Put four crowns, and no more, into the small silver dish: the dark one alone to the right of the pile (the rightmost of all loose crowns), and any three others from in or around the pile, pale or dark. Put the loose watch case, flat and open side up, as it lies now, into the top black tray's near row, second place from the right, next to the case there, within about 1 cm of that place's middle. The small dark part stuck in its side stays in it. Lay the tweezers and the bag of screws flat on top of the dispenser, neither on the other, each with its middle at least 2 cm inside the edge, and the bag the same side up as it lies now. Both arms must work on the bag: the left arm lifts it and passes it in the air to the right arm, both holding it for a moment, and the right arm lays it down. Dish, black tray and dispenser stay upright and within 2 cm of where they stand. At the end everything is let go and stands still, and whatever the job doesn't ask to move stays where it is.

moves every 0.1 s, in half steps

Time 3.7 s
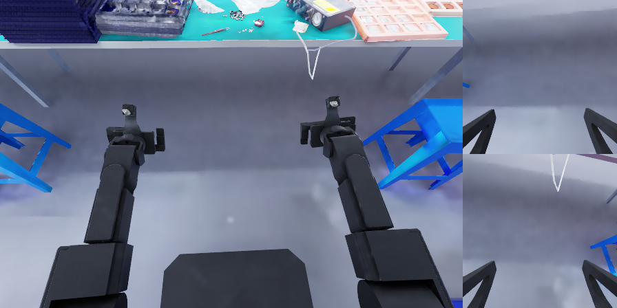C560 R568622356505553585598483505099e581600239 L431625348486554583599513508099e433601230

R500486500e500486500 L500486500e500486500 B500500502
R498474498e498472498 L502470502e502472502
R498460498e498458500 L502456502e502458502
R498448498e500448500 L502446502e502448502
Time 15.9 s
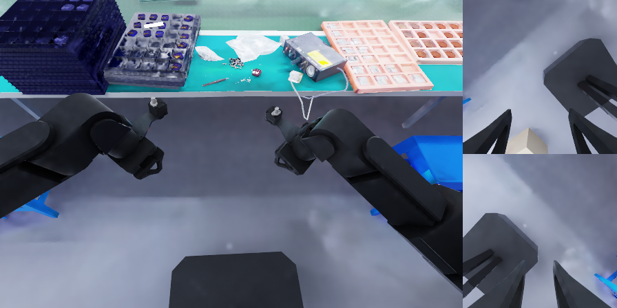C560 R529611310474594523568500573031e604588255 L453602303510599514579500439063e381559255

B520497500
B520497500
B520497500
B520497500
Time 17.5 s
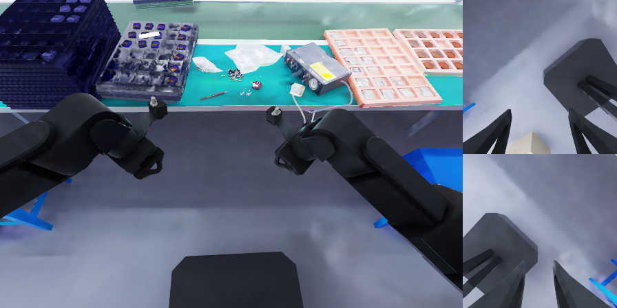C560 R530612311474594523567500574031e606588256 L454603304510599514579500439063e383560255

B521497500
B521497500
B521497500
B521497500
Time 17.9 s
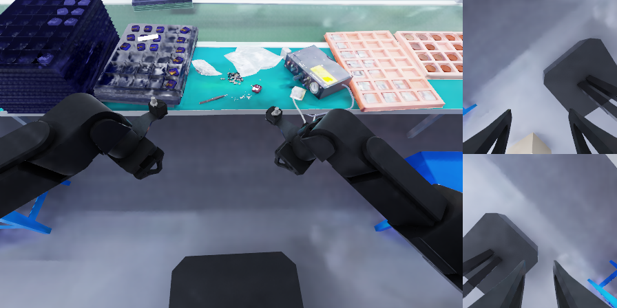C559 R531610318474594523568500573031e607586262 L455601311510599514579500439063e384558263

B520497500
B520497500
B520496500
B520496500
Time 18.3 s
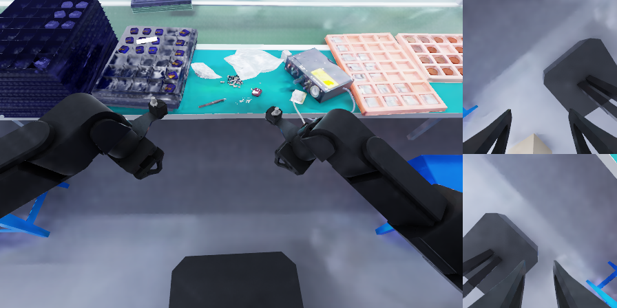C560 R534616315475594523569500573031e609592259 L458607309510599514579500438063e386564261

B520496500
B520497500
B520497500
B521497500
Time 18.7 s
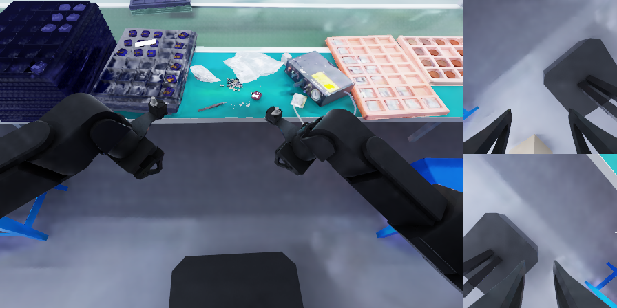C560 R529612310474594523567500574031e605589255 L453604302510599514580500440063e382561252

B521497500
B521497500
B521497500
B520497500
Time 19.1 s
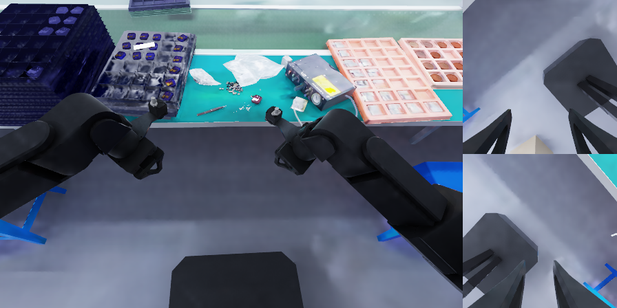C560 R531614316474594523567500574031e607590261 L455605309510599514580500440063e384562259

B520497500
B520497500
B520497500
B520497500
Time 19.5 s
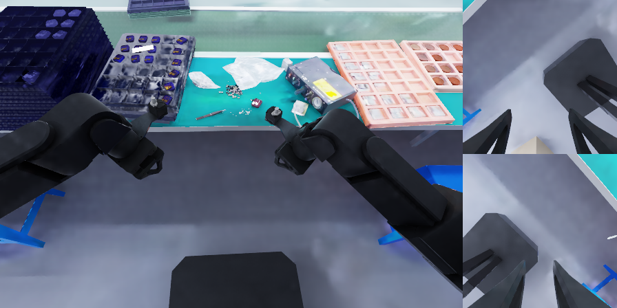C560 R529613309475594523569500573031e604590253 L453604304510599514579500438063e381562255

B520497500
B520497500
B520497500
B520497500
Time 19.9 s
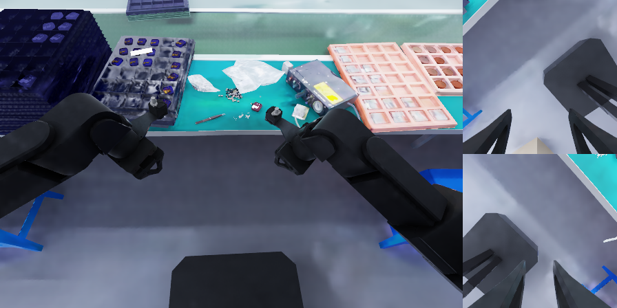C560 R532612313474594523566500575031e609589259 L456604305510599514580500440063e386561255

B521497500
B521497500
B521497500
B520497500
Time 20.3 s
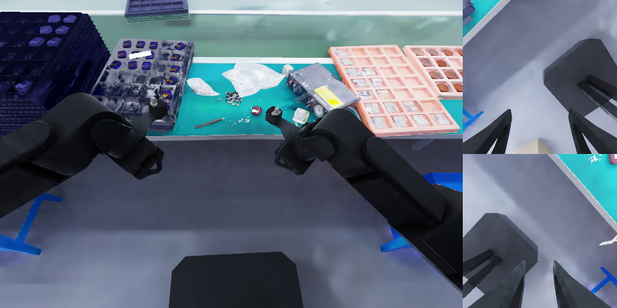C560 R530612309474594523567500574031e607588255 L454603302510599514580500440063e384560252

B520497500
B520497500
B520497500
B520497500
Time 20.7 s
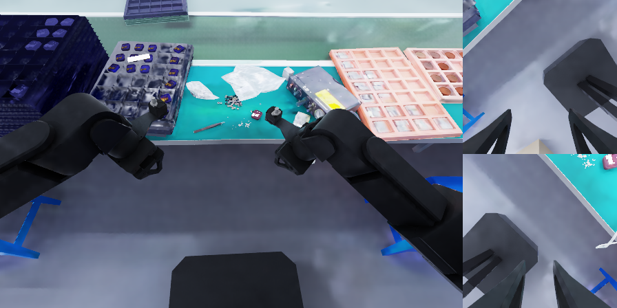C560 R530612312474594523567500574031e606588258 L454603305510599514580500439063e383560256

B520497500
B520497500
B520497500
B521497500
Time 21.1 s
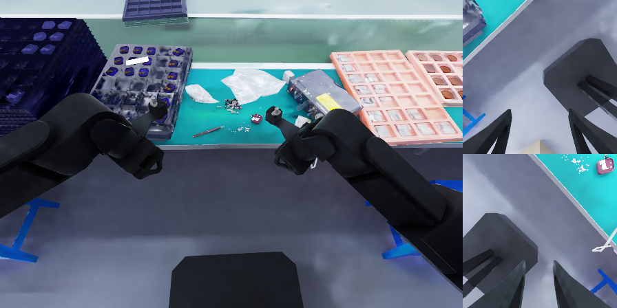C560 R530611312474594523567500574031e606587258 L454602305510599514580500439063e383559256

B521497500
B521497500
B521496500
B520496500
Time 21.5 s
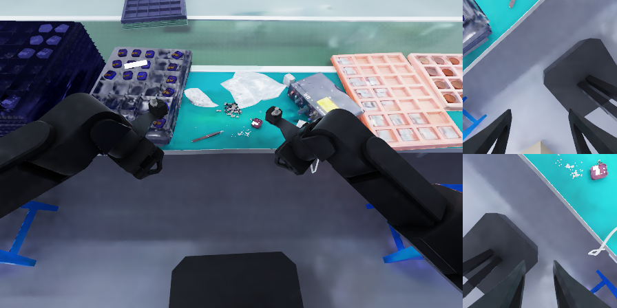C560 R527612314474594523568500574031e603588259 L451603307510599514579500439063e380560258

B520496500
B520497500
B520497500
B520497500
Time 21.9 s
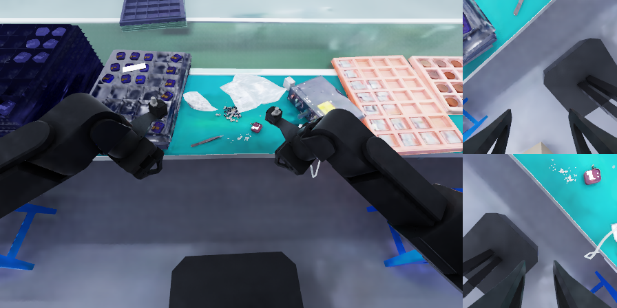C560 R530611311474594523568500574031e606588256 L454602304510599514579500439063e383559255

B520497500
B520497500
B521497500
B521497500
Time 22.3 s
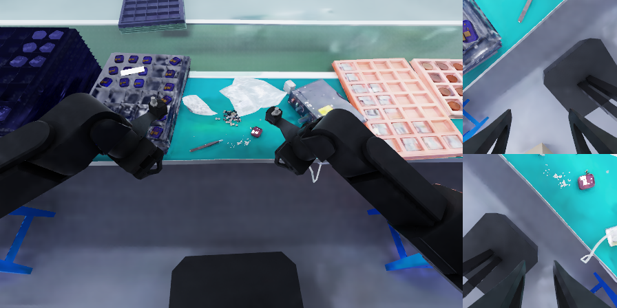C561 R525614311474594523568500574031e601590256 L449605304510599514579500439063e378562255

B521497500
B521497500
B520497500
B520497500
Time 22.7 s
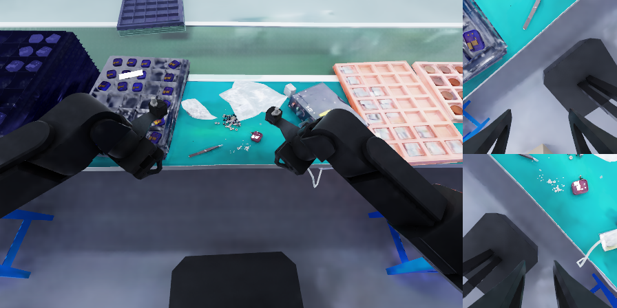C560 R528612309474594523567500575031e605588255 L452603302510599514580500440063e382560252

B520497500
B520497500
B520497500
B520497500
